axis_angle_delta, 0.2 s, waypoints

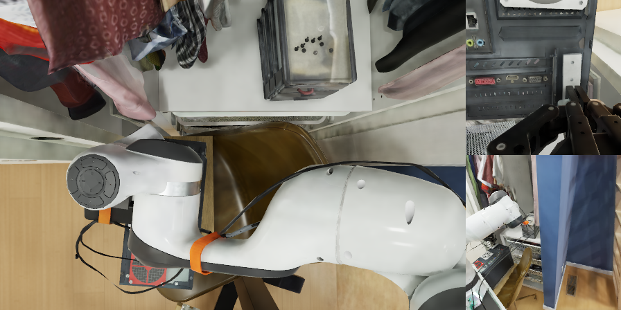R 325 453 -56, 8 5 -100, -27 96 2, 6. Camera 372 317 731, 5 -7 -100, 37 -93 8

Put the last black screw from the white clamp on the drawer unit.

position: 1.4 -6.4 5.8; rotation: -0.54 -0.83 -0.16 3.4; gripper: 0.0
